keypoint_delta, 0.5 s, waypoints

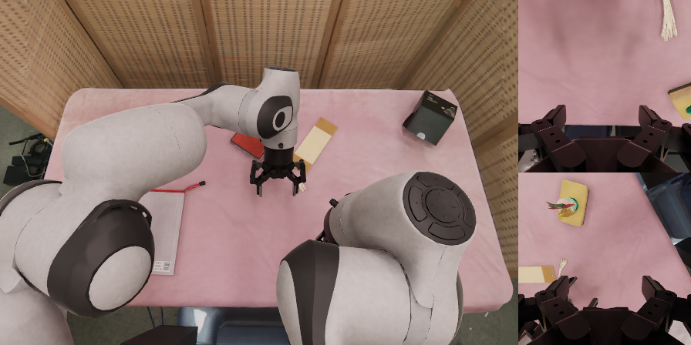R 139 579 94, -9 99 9, -59 2 -81, 85. L 63 765 228, 2 79 -61, 100 0 3, 85. Camera 870, 2 94 35, 100 -2 0

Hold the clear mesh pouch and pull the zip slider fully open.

R363593490453494517471489505 L402482483393536544506536620
